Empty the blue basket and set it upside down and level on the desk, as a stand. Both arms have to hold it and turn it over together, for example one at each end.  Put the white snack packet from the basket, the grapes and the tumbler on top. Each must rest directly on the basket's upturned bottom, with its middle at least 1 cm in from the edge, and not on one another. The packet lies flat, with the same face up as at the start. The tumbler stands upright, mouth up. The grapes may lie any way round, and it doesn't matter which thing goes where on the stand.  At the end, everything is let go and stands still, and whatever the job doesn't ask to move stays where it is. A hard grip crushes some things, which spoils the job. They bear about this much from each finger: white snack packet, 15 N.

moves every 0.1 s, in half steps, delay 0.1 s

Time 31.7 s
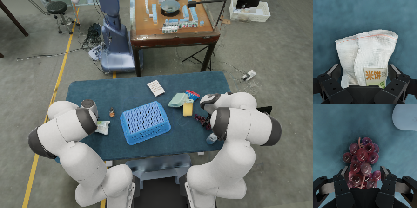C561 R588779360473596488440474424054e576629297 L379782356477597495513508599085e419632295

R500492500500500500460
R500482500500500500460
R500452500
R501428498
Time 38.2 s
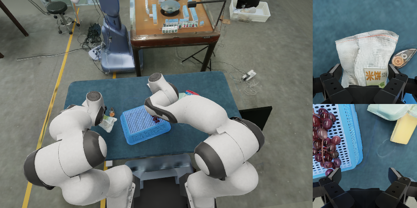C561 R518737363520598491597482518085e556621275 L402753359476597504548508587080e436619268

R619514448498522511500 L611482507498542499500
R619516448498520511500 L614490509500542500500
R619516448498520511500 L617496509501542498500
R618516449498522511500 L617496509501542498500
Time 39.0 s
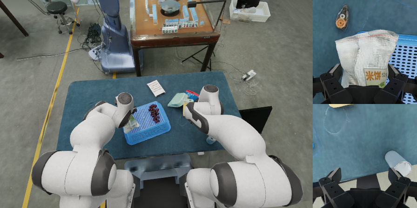C561 R571744341501598482599497484085e565618252 L449749362483597517590509543080e444618260

R607520456496520507500 L522532507500510500500
R593524462494516506500 L507528504
R556522478495510504500 L500516507
R534520489497506501500 L501510506
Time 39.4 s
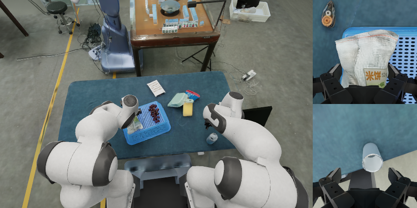C561 R592748332492598479595501469085e567618251 L453755362484597517593509537080e444619266

R510508499 L502504504
R501504498
L501500503503500499505
L501500503503500499505
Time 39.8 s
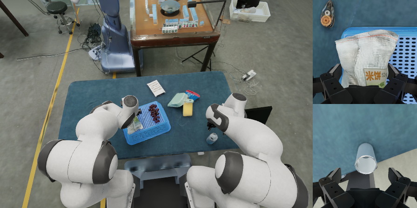C561 R595749331492597479595501468085e568618253 L454755363484597518593509537081e444619267

L501490498
L503478495
L509448490
L514426483
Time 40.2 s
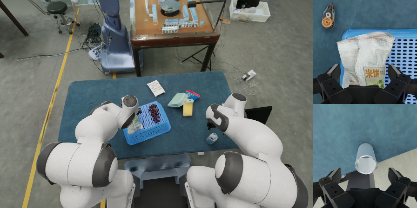C561 R595750331492597479595501468085e568618253 L454752363484597519593508537085e445619263

L512430482
L507450486
L503484495
L503498499
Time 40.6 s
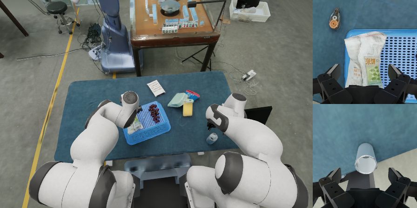C561 R595750331492597479595501468085e568618253 L456740360484597519593508537085e446618250

hold
hold
hold
hold
R501508498
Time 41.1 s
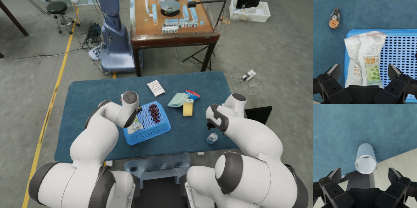C561 R595750331492597479595500468085e568618253 L456739360484597518593508537085e445618250

R499514497
R500534493
R501548491
R501560488
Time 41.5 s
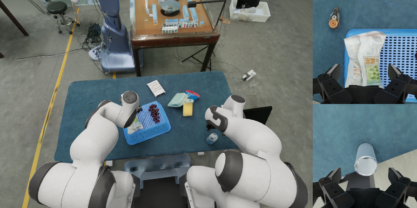C561 R594752331492597479595500468085e568618254 L456739360484597518593508537085e445618250

R501562488
R499554490
R497548493
R497528498
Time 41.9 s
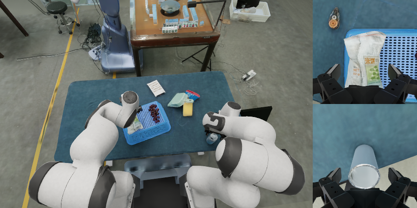C561 R594766327493597478595500468085e571619264 L456740360484597518593508537085e445618250

R498516499
R500504500501500503460
R500502500501500503460
R500502500499500502460
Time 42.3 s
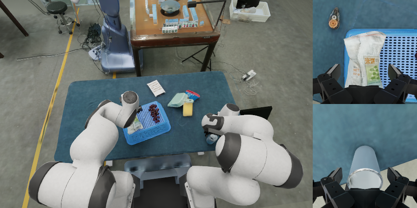C561 R594769327492597479595501468077e571619268 L456740360484597518593508537085e445618250

R500502500499500502460
R500502500499500502460
R502500501500500500460
R500492500500500500460
